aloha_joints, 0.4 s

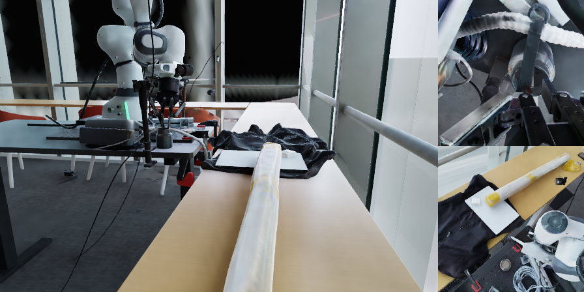R joints -35 -2 -12 -168 -76 168 92, 230 -216 140, -4 -26 -96, 91 39 -15, 18. Camera 634 -1240 325, -19 95 -24, 98 20 0
[-0.619, -0.040, -0.214, -2.933, -1.333, 2.925, 1.614, 0.21]

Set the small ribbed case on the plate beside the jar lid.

[-0.606, -0.116, -0.210, -2.968, -1.198, 2.892, 1.486, 0.20]
